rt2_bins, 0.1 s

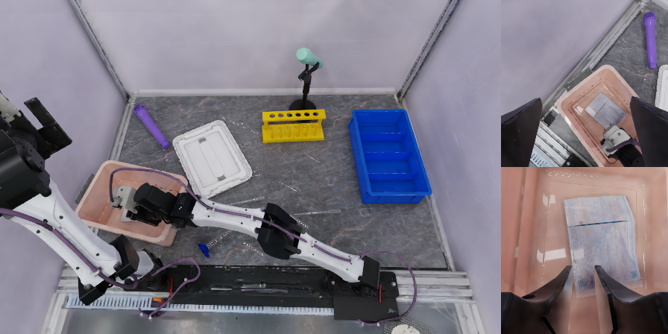R 184 364 80, 20 81 -55, 98 -17 11, 23. L 184 459 465, 67 56 -49, 64 -77 0, 85. Camera -154 -13 967, 50 4 -87, 3 -100 -4

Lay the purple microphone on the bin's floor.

0 130 130 136 134 127 129 184 128 128 128 128 128 128 0
